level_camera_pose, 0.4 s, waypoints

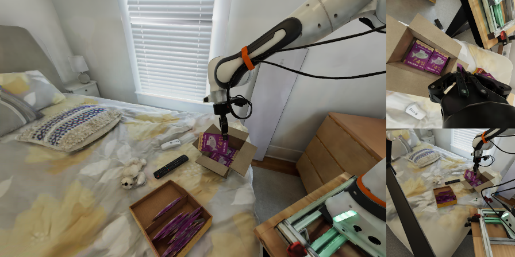R 166 405 530, 19 92 -35, -11 -34 -93, 9. Camera 624, 2 56 83, 100 -4 0
R541601382519592465489466407009

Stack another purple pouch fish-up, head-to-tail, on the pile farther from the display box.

R568604406492581441456444429000
